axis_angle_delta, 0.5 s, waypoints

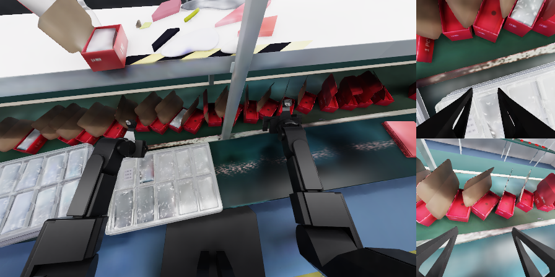R 612 -287 136, 85 -13 -51, -5 -98 18, 99. L 478 315 96, 42 -5 -91, -10 -100 1, 46. Base. Camera 218 25 639, 50 0 -87, 0 -100 0

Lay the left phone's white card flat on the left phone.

left position: -9.3 6.0 -0.5; rotation: 0.03 0.00 1.00 18.9; gripper: 4.6
base: 0.0 0.0 0.0
